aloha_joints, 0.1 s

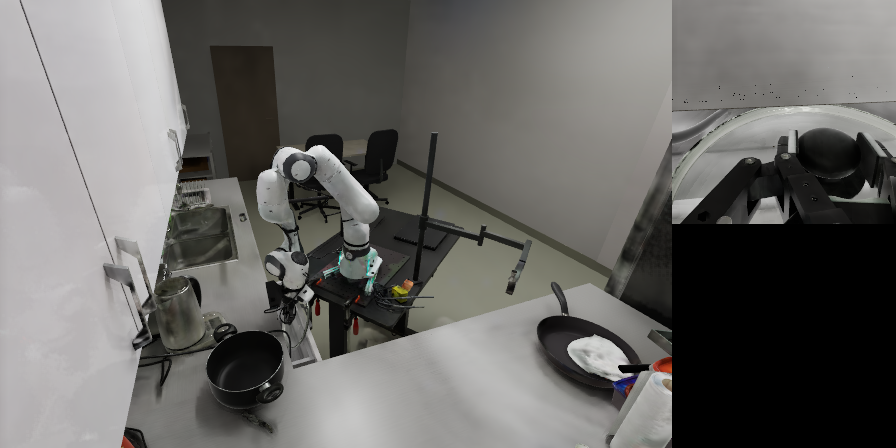R joints -35 39 4 -141 -127 164 -47, 305 -158 -34, 5 -25 -97, -63 -76 17, 46. Camera 1088 642 967, -74 -51 -45, -57 82 0
[-0.606, 0.676, 0.069, -2.452, -2.212, 2.863, -0.819, 0.53]

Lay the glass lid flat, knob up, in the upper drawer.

[-0.700, 0.721, 0.147, -2.415, -2.367, 2.834, -0.701, 0.07]
